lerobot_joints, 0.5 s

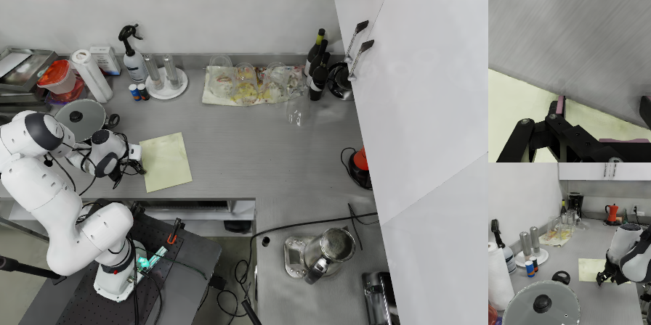R joints 64 32 -23 -146 51 178 23, 385 187 7, 14 -8 -99, 48 88 0, 76. Camera -43 -504 1328, 42 16 -89, 35 -93 0
{"j1.pos": 64.3, "j2.pos": 32.2, "j3.pos": -22.9, "j4.pos": -146.4, "j5.pos": 50.7, "j6.pos": 178.0, "j7.pos": 22.9, "grip.pos": 86}

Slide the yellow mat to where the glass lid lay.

{"j1.pos": 64.1, "j2.pos": 32.3, "j3.pos": -22.9, "j4.pos": -146.2, "j5.pos": 51.1, "j6.pos": 177.9, "j7.pos": 22.4, "grip.pos": 86}
